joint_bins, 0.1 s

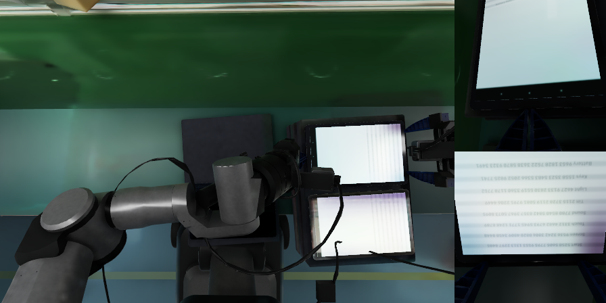R joints -42 -88 60 -80 75 -62 -4, 321 -467 129, -1 15 -99, 100 4 0, 100. L joints -49 18 -66 -100 -149 -56 -81, 307 -187 129, 24 -63 -74, -96 -4 -27, 3. Camera 300 -1 734, 4 1 -100, -1 -100 -1

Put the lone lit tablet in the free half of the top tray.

128 128 128 128 128 128 128 248 128 128 128 128 128 128 128 8
